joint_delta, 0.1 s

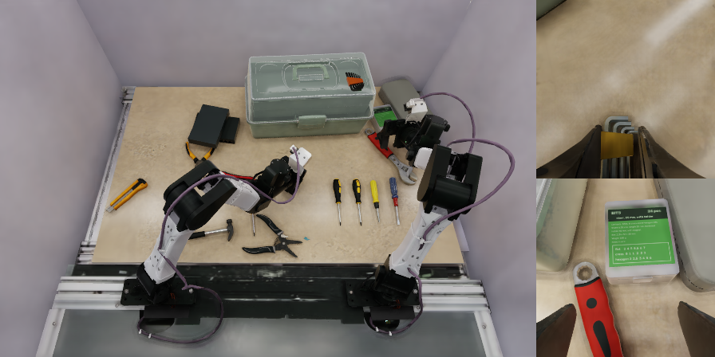R joints -18 119 66 25 -27 -13, 517 -419 68, 89 18 -43, 18 -98 -3, 92. L joints -48 126 62 40 -6 -2, 373 -88 19, 68 -60 -43, -66 -75 0, 35. Camera -159 14 975, 48 -1 -88, 0 -100 1

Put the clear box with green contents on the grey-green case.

R495511519520481491501 L496465501499500502465
